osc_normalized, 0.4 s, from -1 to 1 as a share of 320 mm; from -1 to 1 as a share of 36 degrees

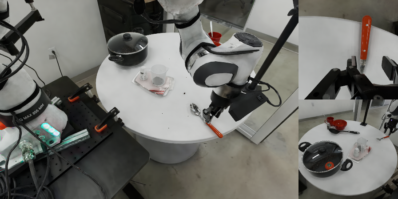R 473 -380 59, 0 0 -100, -97 24 0, 46. Camera 49 -466 604, 45 48 -76, 69 -72 -4

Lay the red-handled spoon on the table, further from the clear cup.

[-0.003, -0.008, -0.106, -0.002, -0.002, -0.021, -0.06]
